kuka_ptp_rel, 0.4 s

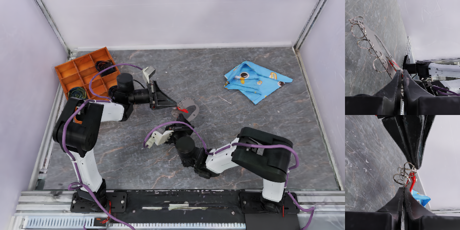R joints 67 106 37 61 46 -58, 288 11 126, 93 35 -10, 24 -39 89, 2. L joints -16 109 51 42 62 -59, 342 34 143, 18 -98 -12, -26 -17 95, 2. Camera -164 2 955, 49 4 -87, 1 -100 -4

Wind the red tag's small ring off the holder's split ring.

R: PTP_REL {A1 -0.05, A2 -0.08, A3 -0.06, A4 0.00, A5 -0.04, A6 -0.02}
R: GRIP(0.0)
L: PTP_REL {A1 -0.54, A2 9.79, A3 25.86, A4 -42.78, A5 7.88, A6 32.50}
L: GRIP(0.0)
